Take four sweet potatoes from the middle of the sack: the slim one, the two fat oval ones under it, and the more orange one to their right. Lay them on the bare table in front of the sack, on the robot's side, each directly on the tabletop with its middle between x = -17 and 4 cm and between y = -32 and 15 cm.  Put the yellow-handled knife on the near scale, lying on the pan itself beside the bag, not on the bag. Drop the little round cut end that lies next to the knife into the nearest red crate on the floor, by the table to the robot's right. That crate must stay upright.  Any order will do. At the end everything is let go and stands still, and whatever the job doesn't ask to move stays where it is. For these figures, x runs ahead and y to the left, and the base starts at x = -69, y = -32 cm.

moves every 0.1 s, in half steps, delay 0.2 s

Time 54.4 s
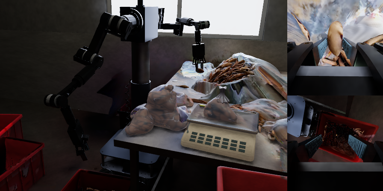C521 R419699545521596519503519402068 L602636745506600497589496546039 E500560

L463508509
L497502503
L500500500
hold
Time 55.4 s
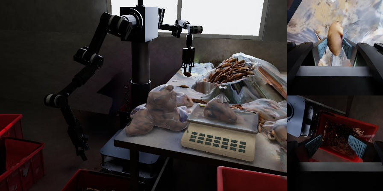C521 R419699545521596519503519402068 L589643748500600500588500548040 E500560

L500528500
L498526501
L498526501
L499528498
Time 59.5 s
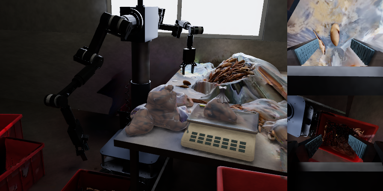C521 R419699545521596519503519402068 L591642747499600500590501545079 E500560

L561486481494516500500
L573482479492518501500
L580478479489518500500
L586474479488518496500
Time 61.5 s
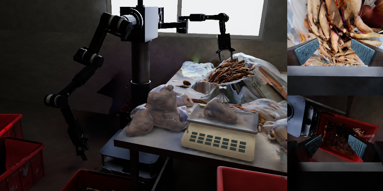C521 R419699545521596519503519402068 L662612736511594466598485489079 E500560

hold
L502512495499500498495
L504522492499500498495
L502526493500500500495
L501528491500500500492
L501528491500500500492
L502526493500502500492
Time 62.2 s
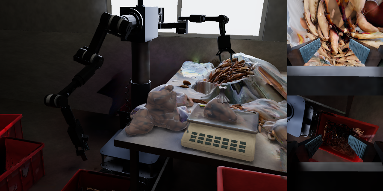C521 R419699545521596519503519402068 L662617735511593466598484489072 E500560

L502524493500502500492
L503524490500500500492
L503526490500500500492
L500516496500500500492
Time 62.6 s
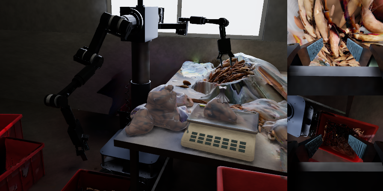C521 R419699545521596519503519402068 L663622733511593466598484489056 E500560

L500512496500500500492
L502516493500500500493
L500516494
L500512496
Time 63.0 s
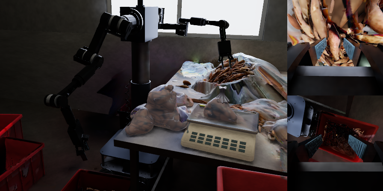C521 R419699545521596519503519402068 L663626732511593466598484489045 E500560

L501508497
L501506497
L500504500500500500495
L500502500500500500495
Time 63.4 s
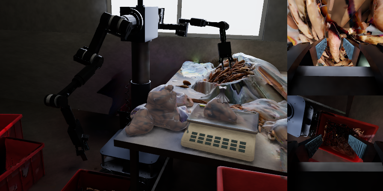C521 R419699545521596519503519402068 L663628731511593466598484489045 E500560

L501500502500500500492
L500500500500500500492
L500500500500500500492
L500500500500500500492
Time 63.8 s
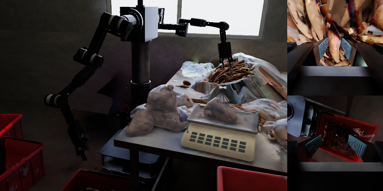C521 R419699545521596519503519402068 L663628731511593466598484489034 E500560

L500500500500500500495
L500500500500500500495
L500490504500500500506
L499478509
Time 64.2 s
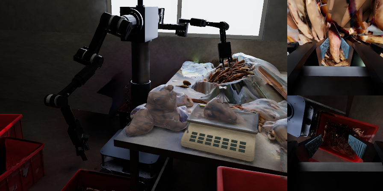C521 R419699545521596519503519402068 L663628731511593466598484489033 E500560

L498480507
L499480503
L500476500
L501472497
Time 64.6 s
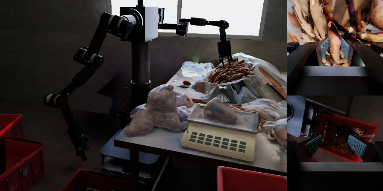C521 R419699545521596519503519402068 L662624731511593466598485489033 E500560

L501472497
L501474497
L500474496
L500472496
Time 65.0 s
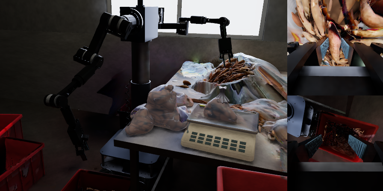C521 R419699545521596519503519402068 L664618731511593466598484489033 E500560

L501472497
L499484498
hold
hold
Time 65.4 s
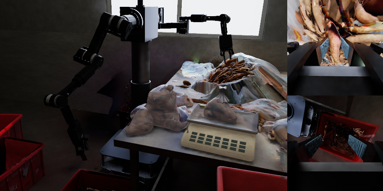C521 R419699545521596519503519402068 L664613731512593466598484489033 E500560

hold
L495504504
L483512511503496503500
L465522520505490509500
L447532528508486510500
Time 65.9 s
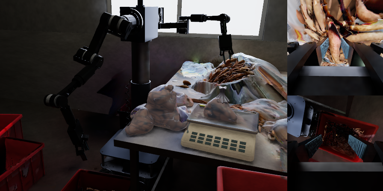C521 R419699545521596519503519402068 L662614731511594466598485490033 E500560

L433538538511484511500
L421542545511482513500
L409544553512480515500
L403544560514478514500
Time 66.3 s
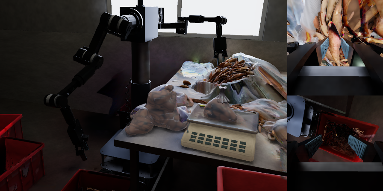C521 R419699545521596519503519402068 L648622738506596474600494502033 E500560

L400540563514476510500
L396536564516474509500
L397532566515474507500
L398528564515476505500
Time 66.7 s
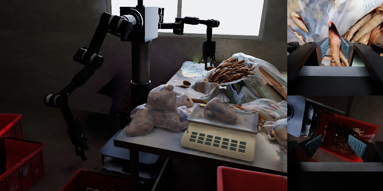C521 R419699545521596519503519402068 L625631751501599486598502522033 E500560

L405522559514478503500
L415516551511480502500
L422512544509482501500
L437510538506486500500
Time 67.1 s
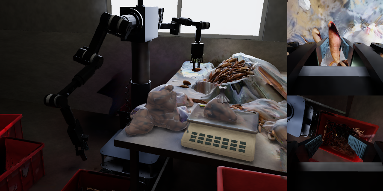C521 R419699545521596519503519402068 L605635763500600496592502539033 E500560

L455506528506490500500
L473502514504494500500
L491500505
hold
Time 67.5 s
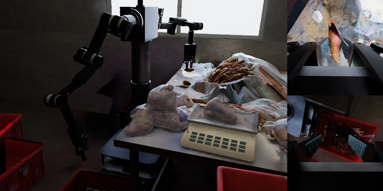C521 R419699545521596519503519402068 L595637769500600500588500547033 E500560

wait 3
L500512500500500500509
L500524500
L500528500
L500528500
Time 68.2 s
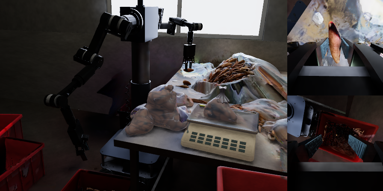C521 R419699545521596519503519402068 L594639770500600501588500548033 E500560

L498528501
L498524501
L500524500
L500526500
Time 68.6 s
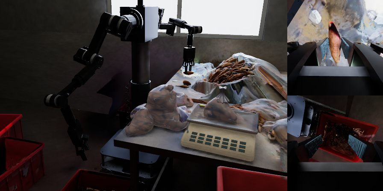C521 R419699545521596519503519402068 L594645770500600501588500548033 E500560

L498528501
L497528499
L499528498
L500522500
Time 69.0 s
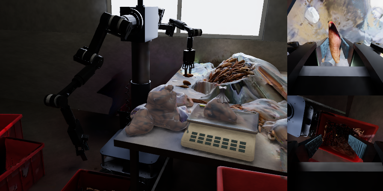C521 R419699545521596519503519402068 L594651771500600501588500548033 E500560

L500522500
L500526500
L497522499
L497518499
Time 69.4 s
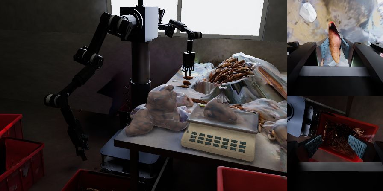C521 R419699545521596519503519402068 L595656771500600501588500548033 E500560

L500516500
L500514500
L500510500
L500504500498500501516
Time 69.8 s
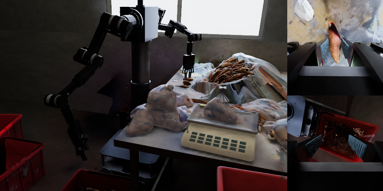C521 R419699545521596519503519402068 L594660771500600501588500548033 E500560

L499502498498500501516
L500502500500500500513
hold
hold
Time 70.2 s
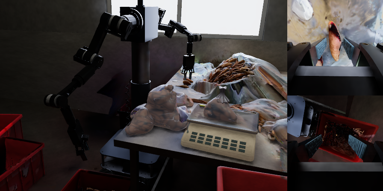C521 R419699545521596519503519402068 L594660770500600500588500547047 E500560

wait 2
L500488500
L500476500
L500472500
L500472500
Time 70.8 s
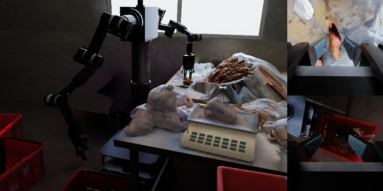C521 R419699545521596519503519402068 L594658770500600500588500547047 E500560

L500472500
L500472500500500500533
L500472500500500500533
L500472500500500500525
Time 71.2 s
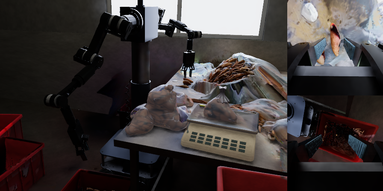C521 R419699545521596519503519402068 L594652770500600500588500547056 E500560

L500472500500500500508
L502472499
L502472499
L500478500
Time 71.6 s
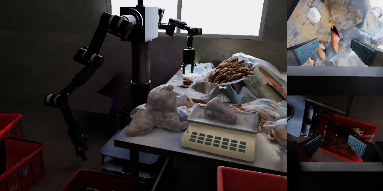C521 R419699545521596519503519402068 L594646770500600500588500547080 E500560

L500488500
hold
hold
hold
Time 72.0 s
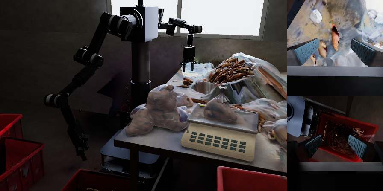C521 R419699545521596519503519402068 L594643770500600500588500548080 E500560

hold
L518498497500498496500
L568488488501494487500
L628472476502490478500
L671452466502486470500
L694430460501482463500
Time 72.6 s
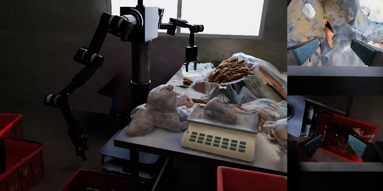C521 R419699545521596519503519402068 L609640768509600502585492552080 E500560

L694410458501480463500
L679398459501482463500
L651396463501484468500
L611412472499486475500
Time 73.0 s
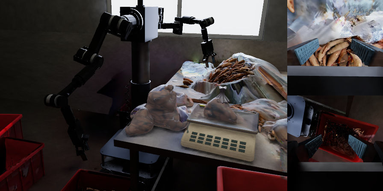C521 R419699545521596519503519402068 L650622760535593506571469563080 E500560

L563444481498492484500
L522480492500498494500
L504496499
hold
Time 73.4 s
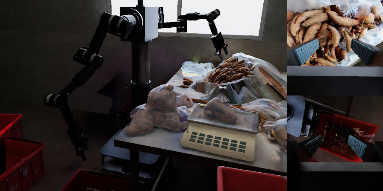C521 R418699545521596519503519402068 L666609756546588508563461568080 E500560

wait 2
L505512502500500500495
L512522504500498500495
L513524506501498502495
L512524504501500502492
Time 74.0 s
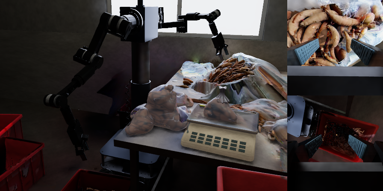C521 R418699545521596519503519402068 L667611757546588509562461568075 E500560

L512524504500500500492
L512524504500498500492
L508516504500498500492
L509516501500500500492
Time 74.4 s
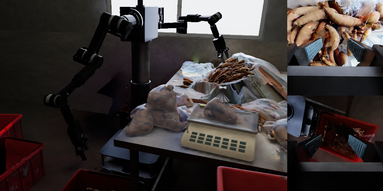C521 R418699545521596519503519402068 L670617758545589509562461569064 E500560

L511522502500500500492
L507516502500500500492
L507512502500500500492
L509514501500502500492
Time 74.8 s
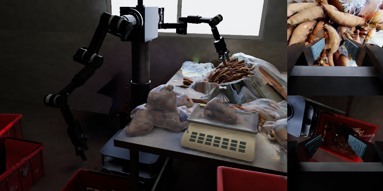C521 R418699545521596519503519402068 L672620758545589509561461569053 E500560

L506514500
L504512500
L504508500
L503504501
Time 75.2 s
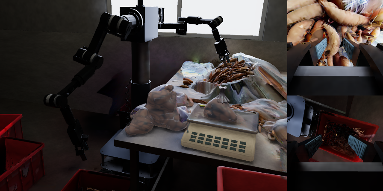C521 R418699545521596519503519402068 L673623758545589509562461568045 E500560

L500502500500500500495
L500500500500500500495
L500500500500500500492
L499500498500500500492
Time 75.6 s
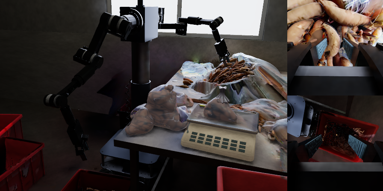C521 R418699545521596519503519402068 L674623758545589509562461568039 E500560

L502500499500500500492
L502500499500500500492
L500500500500500500495
L500500500500500500495
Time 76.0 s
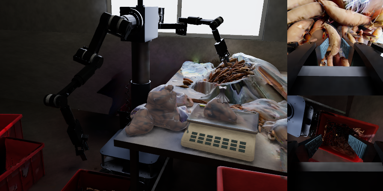C521 R419699545521596519503519402068 L674623758545589509562461569034 E500560

L493490498500500500506
L489480498
L491484499
L498482501
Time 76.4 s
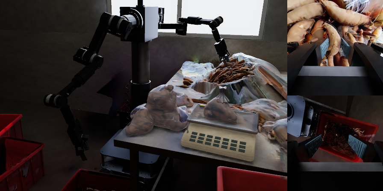C521 R419699545521596519503519402068 L672622757545589509562462568034 E500560

L502474499
L504472500
L503472501
L502472499
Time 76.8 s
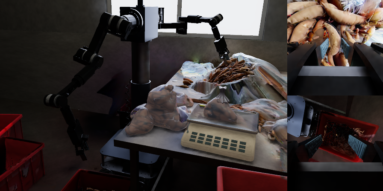C521 R419699545521596519503519402068 L672617757545589509562461568033 E500560

L502478499
L503478501
L503474501
L502472499
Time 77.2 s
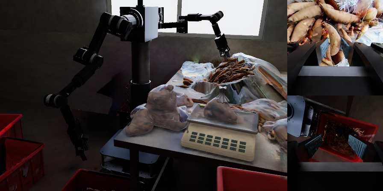C521 R419699545521596519503519402068 L673612758545589509562461568033 E500560

L502472499
L503472501
L503480501
L502492499
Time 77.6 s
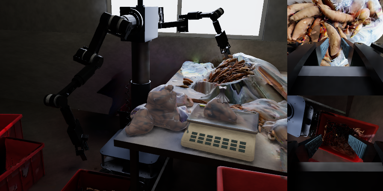C521 R419699545521596519503519402068 L673606758545589509562462569033 E500560

hold
hold
hold
L491506505501502502500
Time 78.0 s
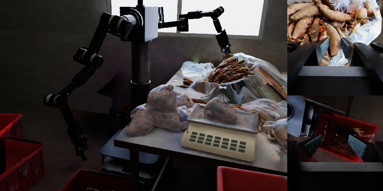C521 R419699545521596519503519402068 L674605758545589509562462569033 E500560

L469524520501504508500
L437546538502508516500
L408562556500512523500
L382568566500514528500
L359570573501514530500
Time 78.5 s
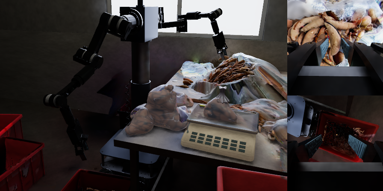C521 R418699545521596519503519402068 L661613764536593506571468563033 E500560

L345564570499516530500
L337552562497516531500
L345540554498514529500
L362528542497512525500
